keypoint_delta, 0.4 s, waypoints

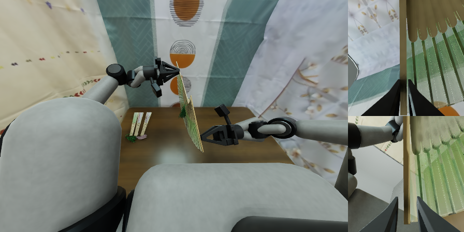R 107 307 189, -98 3 -18, -8 80 60, 23. L 12 163 422, 99 -1 13, -4 92 39, 9. Base. Camera 533, 0 72 70, 100 0 0

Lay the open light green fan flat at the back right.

R496500500500496497500504503 L500500498500491498499509506 B500500500
